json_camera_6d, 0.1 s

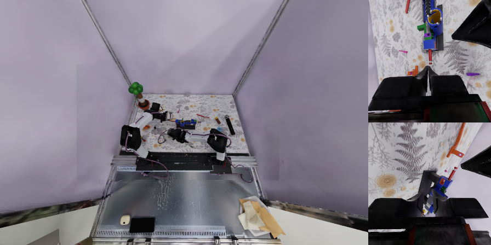R -55 69 988, -29 -20 94, -28 -92 -28, 24. L -136 -27 999, 74 17 65, -3 97 -22, 0. Camera 972, 0 -50 -87
{"right": {"position": [-0.055, 0.069, 0.988], "rotation": [-0.918, 0.337, -0.210, -0.275, -0.921, -0.275], "gripper": 0.024}, "left": {"position": [-0.136, -0.027, 0.999], "rotation": [0.675, -0.147, -0.723, -0.029, 0.974, -0.225], "gripper": 0.000}}

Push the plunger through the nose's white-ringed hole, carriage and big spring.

{"right": {"position": [-0.055, 0.069, 0.989], "rotation": [-0.918, 0.337, -0.211, -0.275, -0.921, -0.275], "gripper": 0.023}, "left": {"position": [-0.137, -0.016, 1.011], "rotation": [0.668, -0.180, -0.723, -0.027, 0.964, -0.265], "gripper": 0.000}}
